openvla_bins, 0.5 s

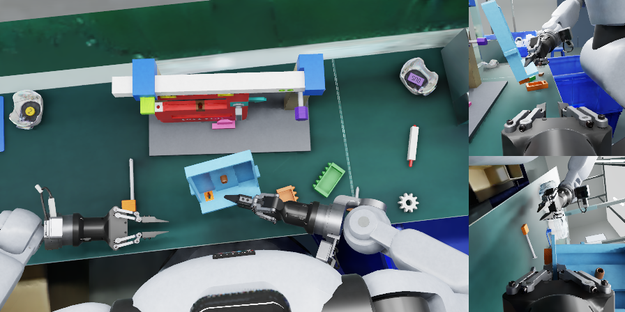R -12 89 1153, -96 -20 21, -12 -40 -91, 6. L -150 152 1171, 97 0 26, 4 99 -16, 20. Camera 1273, 0 -17 -99

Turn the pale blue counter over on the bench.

124 142 142 58 139 140 0 128 128 128 128 128 128 55
